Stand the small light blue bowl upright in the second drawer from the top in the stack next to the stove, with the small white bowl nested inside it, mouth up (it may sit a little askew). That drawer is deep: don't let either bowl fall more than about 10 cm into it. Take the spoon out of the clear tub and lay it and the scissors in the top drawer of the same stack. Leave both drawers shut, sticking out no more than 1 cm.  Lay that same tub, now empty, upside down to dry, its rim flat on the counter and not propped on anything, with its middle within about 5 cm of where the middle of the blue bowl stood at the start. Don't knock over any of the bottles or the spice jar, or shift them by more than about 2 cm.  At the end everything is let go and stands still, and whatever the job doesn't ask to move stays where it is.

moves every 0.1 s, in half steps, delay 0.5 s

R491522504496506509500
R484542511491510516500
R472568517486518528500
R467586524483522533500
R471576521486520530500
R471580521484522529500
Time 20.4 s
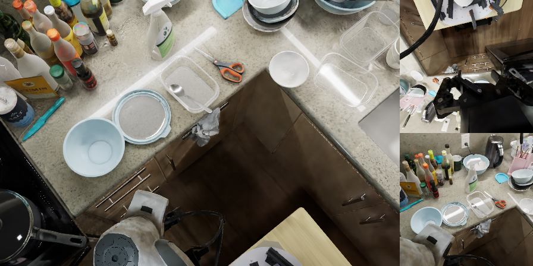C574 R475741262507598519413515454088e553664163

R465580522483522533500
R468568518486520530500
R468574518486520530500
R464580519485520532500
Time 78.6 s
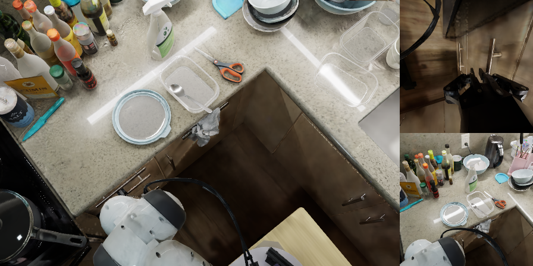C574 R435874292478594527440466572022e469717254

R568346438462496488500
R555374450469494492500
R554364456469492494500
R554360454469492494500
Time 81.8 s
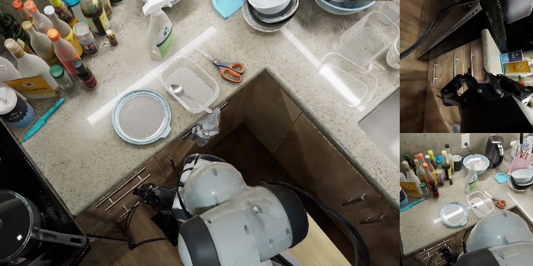C574 R450822290418552522462420547039e518673257

R461536511520502514500
R455522509513502509500
R452510507507500505500
R448502504
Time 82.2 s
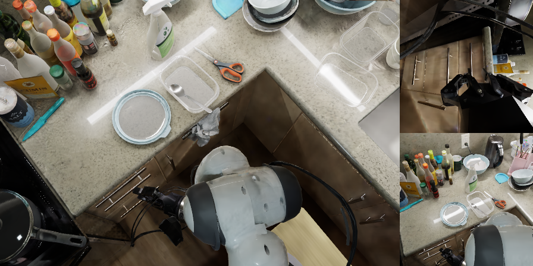C574 R448829293411532532477407529039e520689270

R460500498
R465504493
R471506490
R475508491
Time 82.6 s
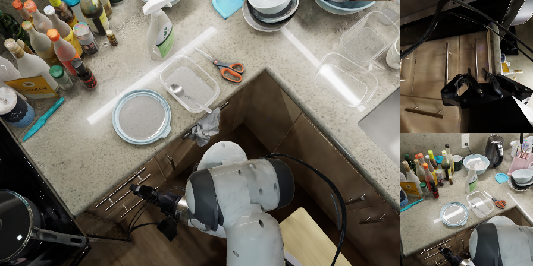C574 R443836297409523536484403521039e520702277

R478510489
R478510489
R478510489
R478510489
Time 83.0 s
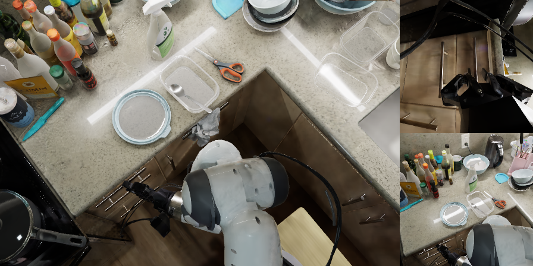C574 R437836299409520535486403518039e518705278

R482508486
R489508485
R493506482
R495506483497502495500
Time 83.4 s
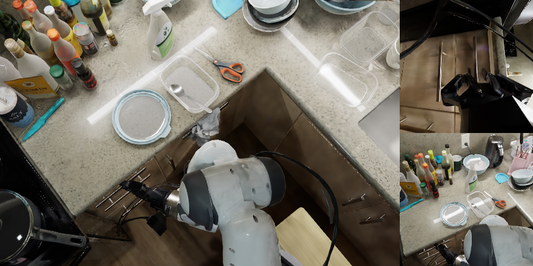C574 R434836301409519536486403518039e516706278

R495506483497502495500
R495504483
R497502483
R501500486
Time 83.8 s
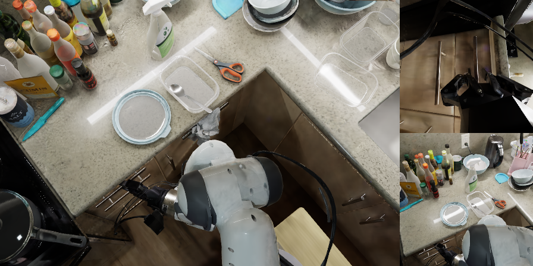C574 R432836301409519536486402517039e515707278

R504498489
R505498495
R504496499
R504494503
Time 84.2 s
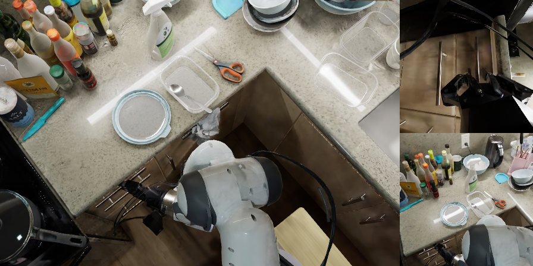C574 R431837301409521536485403519039e515707278

R504494503
R504494503
R504494503
R502494502
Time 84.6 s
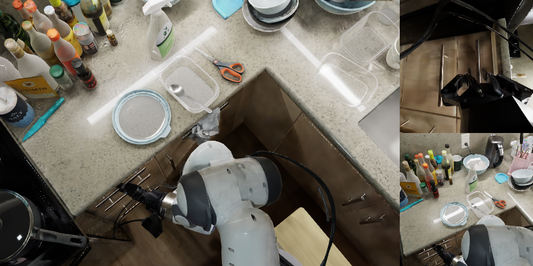C574 R431838299409522536484403519039e515707278

R502494502
R500494500
R500496500
hold
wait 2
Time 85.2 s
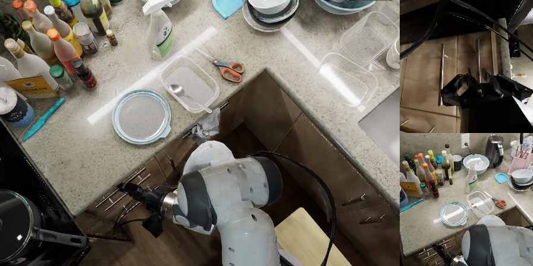C574 R431838299409522536484403519039e515707278

hold
R500500500500500500461
R500500500500500500461
R500500500500500500465
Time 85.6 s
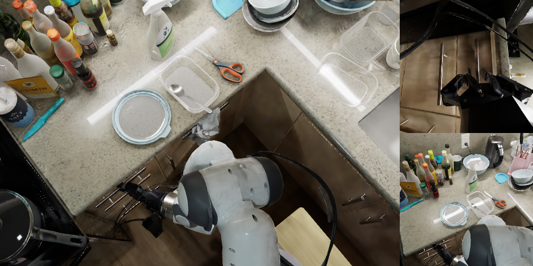C574 R432837299409522536484403519039e516706278

R500500500500500500475
R500504498500500500484
R500506498500500500487
R500506498500500500487
R500506498500500500487
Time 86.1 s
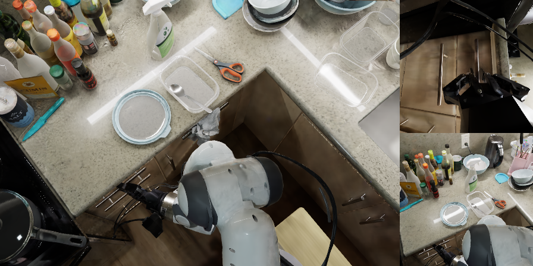C574 R432837299409522536484403519021e516706278

R500506498
R500506498
R500506498
R500506498
R514506480491500494490
R530506461482500486490
R549506438472500478490
R566506417463500470490
R565506419463500470490
R571506412462500468490
R573506411460500467490
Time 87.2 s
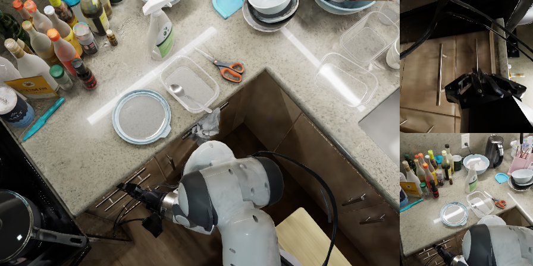C574 R432837299409521536485403519013e516705277

R563506421463500472490
R568504416461500470490
R571504412459502469490
R563504421465502473490
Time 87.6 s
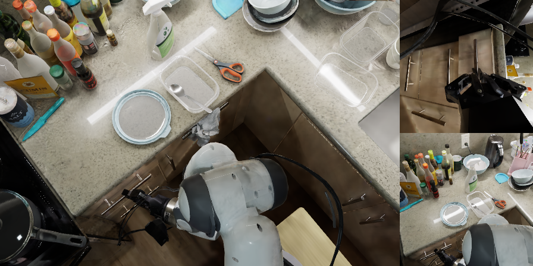C574 R438837292412534533475408529013e516698274

R568504416463502470514e485442454
R571504412463502470500e485444452
R566504415465502473500
R566498417467500473496
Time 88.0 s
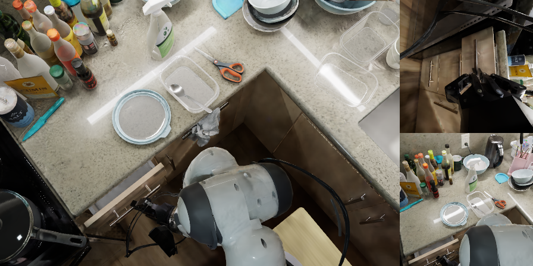C574 R445837283417549527464417542013e516689270

R566494415468500475492
R573496409467498473495
R561502420474498478500
R561500420474498478500
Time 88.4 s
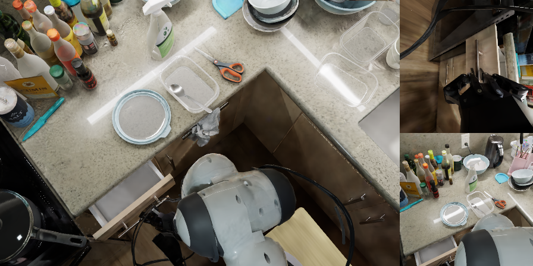C574 R454838272424562518455429555024e516682265

R563500419474498478500
R555500427475498481500
R547500440481498484500
R536500452484498489500
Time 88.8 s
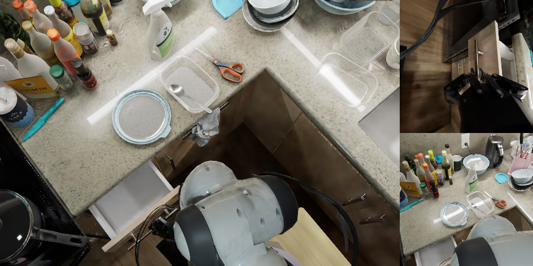C574 R462838263431572510449442563020e516677260

R526500464487500491500
R518500473489500492500
R518478481489500494500
R522456484489498492500
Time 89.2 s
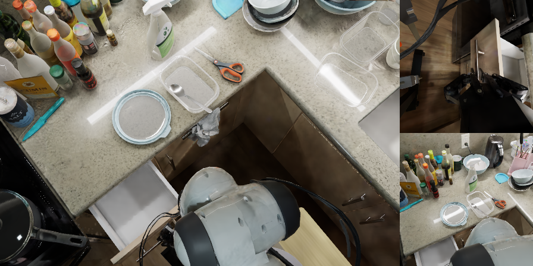C574 R469838254437578504445452568020e516674257

R529412489487498491505
R535374499490498490505
R543374529500492492507
R549386561510488492500
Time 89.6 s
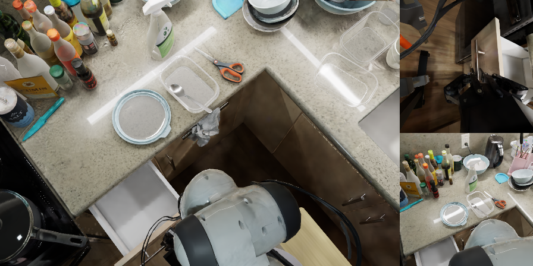C574 R471838251439579501444455569020e516672256

R549404583514484493500
R534434564511490496500
R527448567511488498500
R523458568508484500500
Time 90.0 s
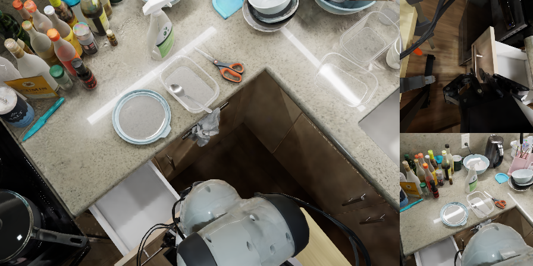C574 R473830249440580493441462571025e518666247

R524460582510478502500
R514466574507486505500
R512464580507484505500
R514464584507482505500
